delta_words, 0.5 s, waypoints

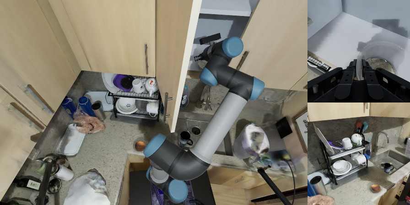R 254 558 724, -15 71 69, 94 -10 31, 11. Camera 1300, 0 80 60, 100 0 0

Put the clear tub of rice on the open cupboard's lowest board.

R left 11 down 4 away 48 tipaway 1 close 11
